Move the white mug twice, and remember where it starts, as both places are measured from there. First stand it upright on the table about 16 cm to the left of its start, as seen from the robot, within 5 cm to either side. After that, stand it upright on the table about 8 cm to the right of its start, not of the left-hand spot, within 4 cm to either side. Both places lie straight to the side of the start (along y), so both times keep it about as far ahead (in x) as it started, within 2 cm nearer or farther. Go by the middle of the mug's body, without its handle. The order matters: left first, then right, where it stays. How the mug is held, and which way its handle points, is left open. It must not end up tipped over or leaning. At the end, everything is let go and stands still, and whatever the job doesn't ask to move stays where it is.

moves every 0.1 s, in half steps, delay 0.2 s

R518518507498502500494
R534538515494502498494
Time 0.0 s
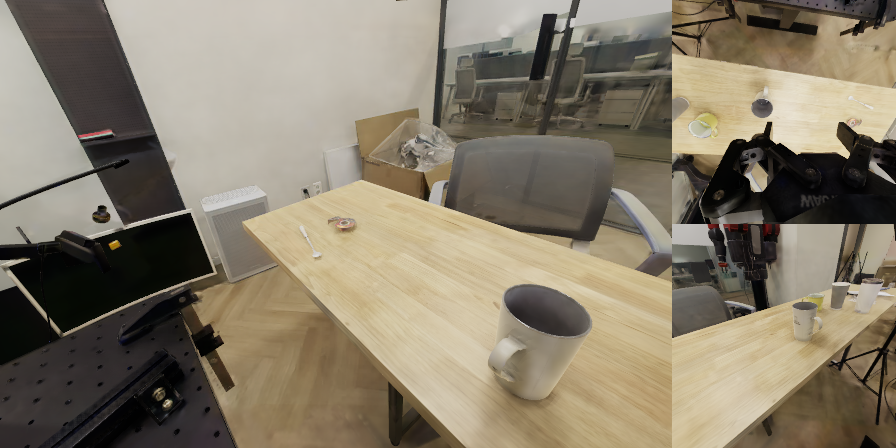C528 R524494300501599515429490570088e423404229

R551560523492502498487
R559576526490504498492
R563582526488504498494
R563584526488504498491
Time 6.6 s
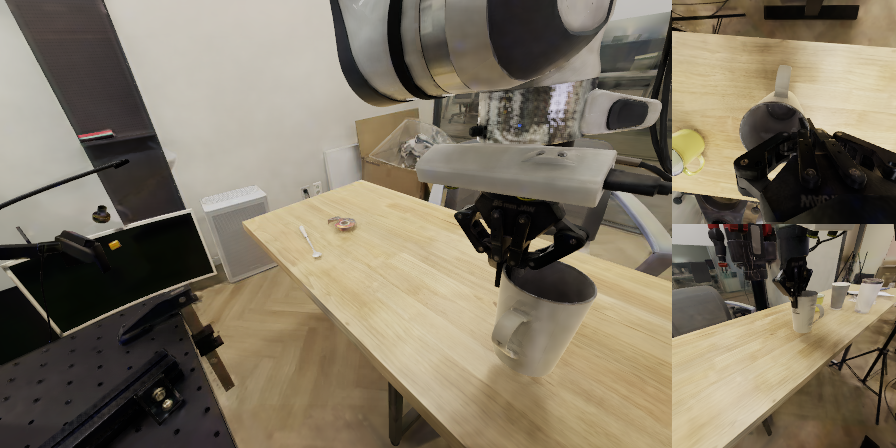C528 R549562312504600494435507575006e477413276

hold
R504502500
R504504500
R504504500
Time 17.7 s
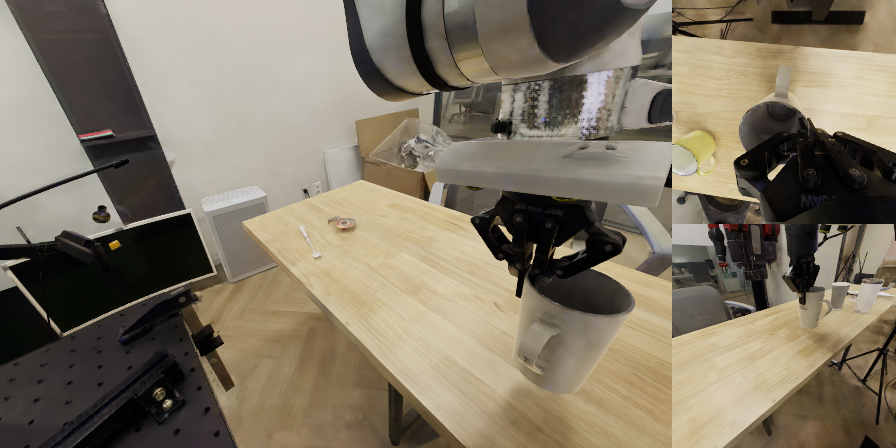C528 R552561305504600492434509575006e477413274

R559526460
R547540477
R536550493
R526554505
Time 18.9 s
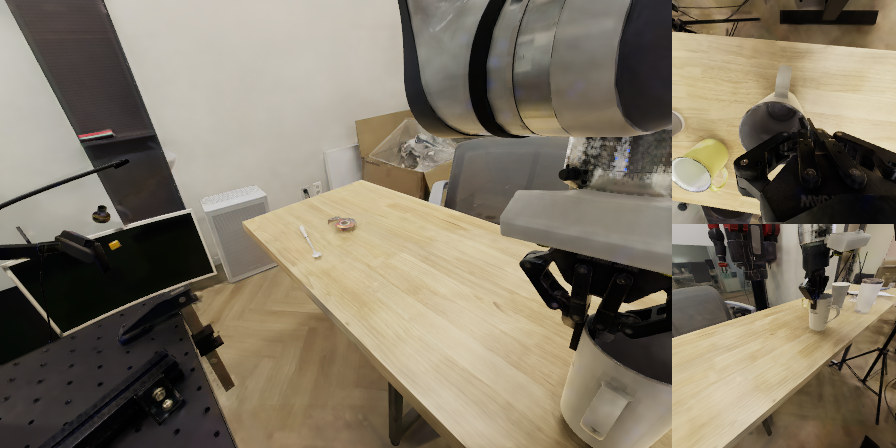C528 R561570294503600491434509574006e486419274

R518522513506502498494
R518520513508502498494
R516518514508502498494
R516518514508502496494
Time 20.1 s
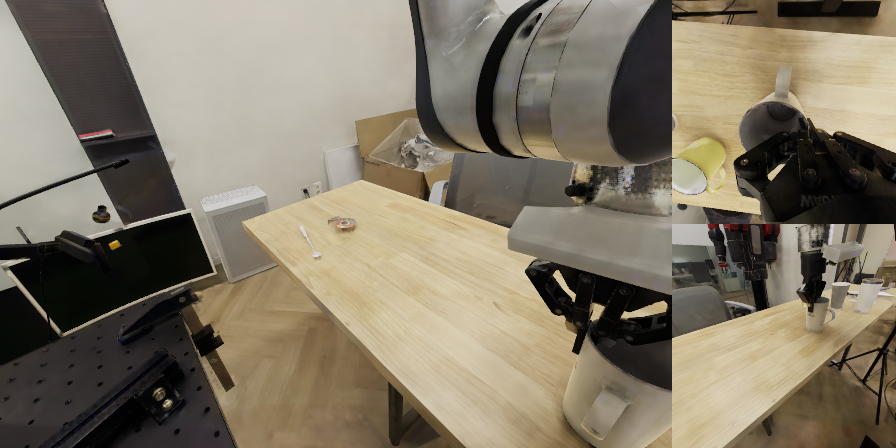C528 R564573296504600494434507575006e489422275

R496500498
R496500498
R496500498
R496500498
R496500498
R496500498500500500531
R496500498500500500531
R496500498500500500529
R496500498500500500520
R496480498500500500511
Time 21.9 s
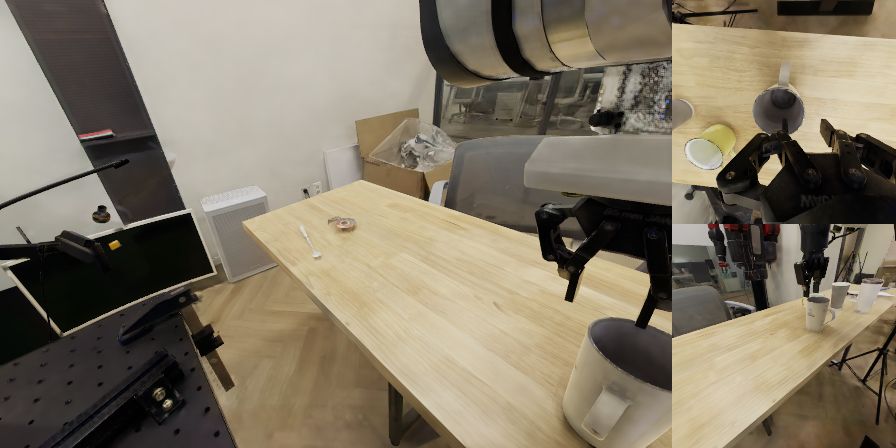C528 R565557297506600496435507576054e480414270

R473462479494500502521
R480482485494498504511
R484492488494498504500
R488494490494500502500
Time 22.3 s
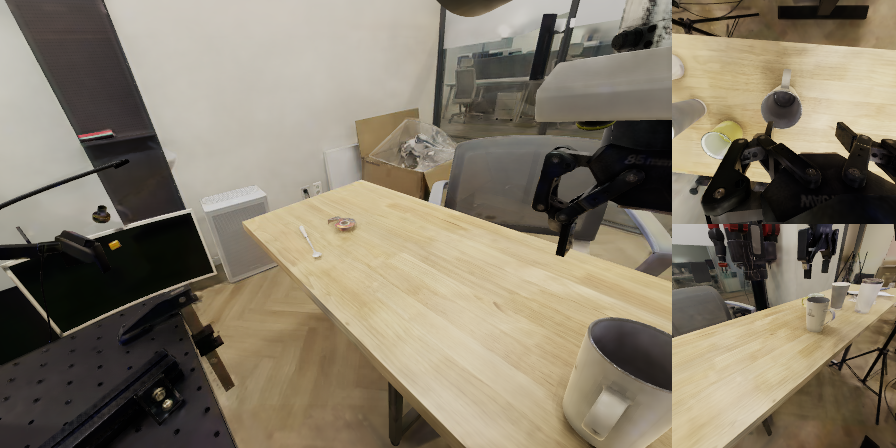C528 R562547295506600497435506576087e473408265

R490494490494500502500
R492492492
R496492494
R498492498
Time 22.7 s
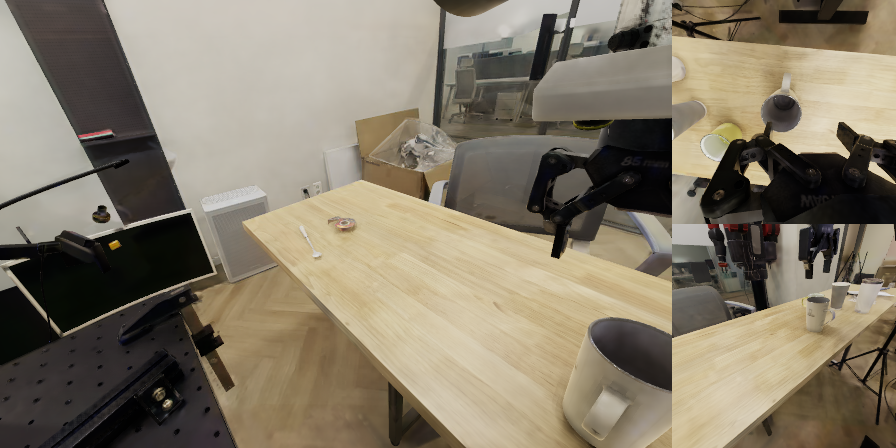C528 R561547294505600495434507575088e472408265

R500496498
hold
hold
hold
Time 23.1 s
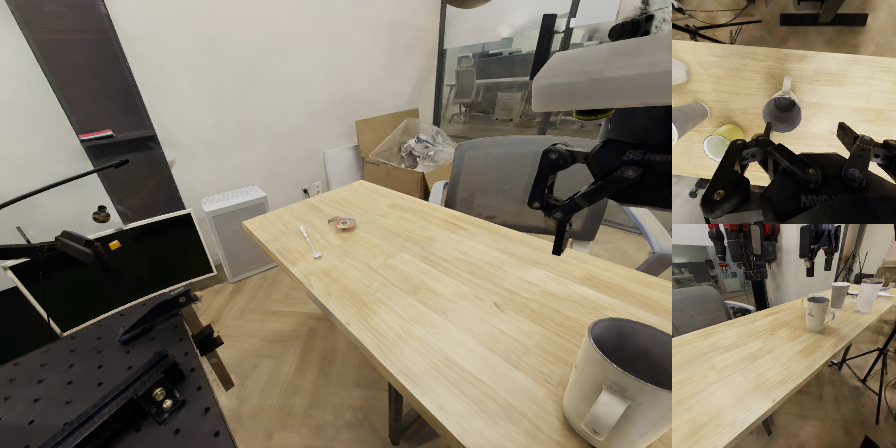C528 R561546293505600494435507575088e471407264

hold
hold
hold
hold
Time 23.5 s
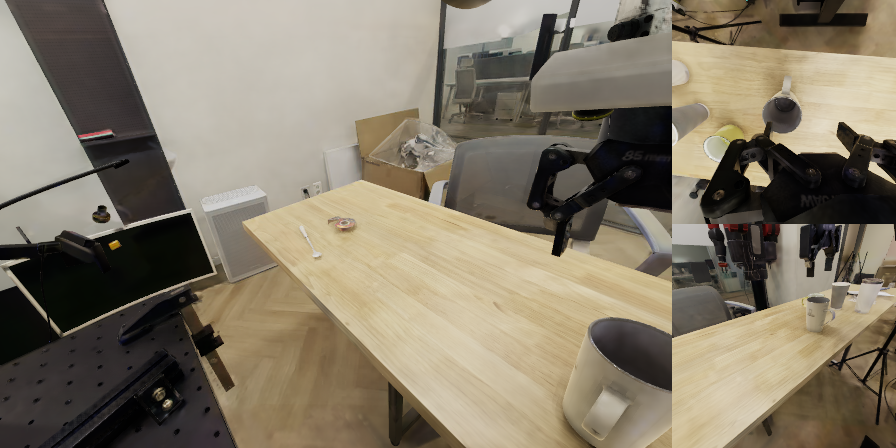C528 R560546293505600494435507576088e471407264

hold
hold
hold
hold
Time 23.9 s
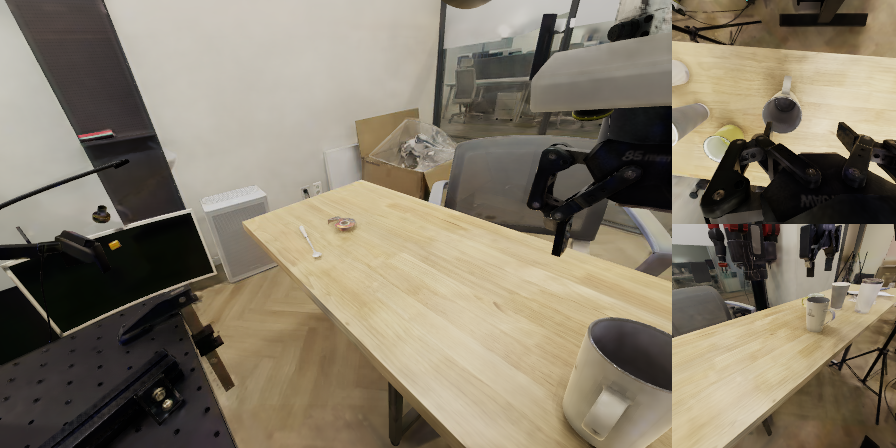C528 R560546293505600494435507576088e471407264

hold
hold
hold
hold
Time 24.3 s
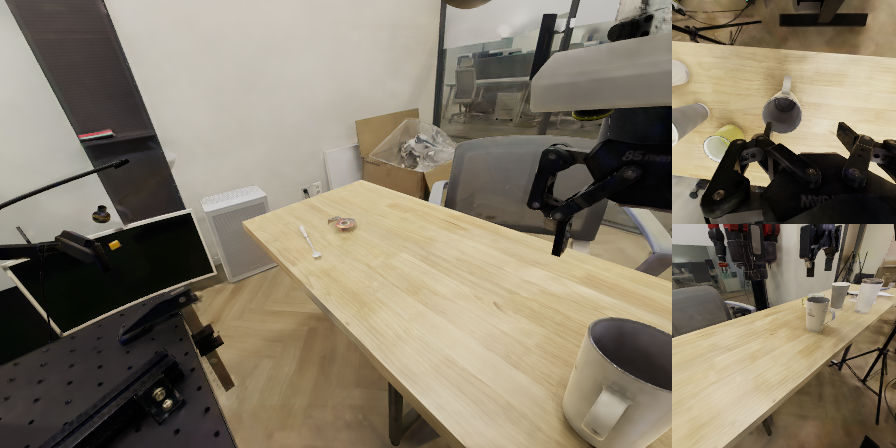C528 R560546293505600494435507576088e471407264

done
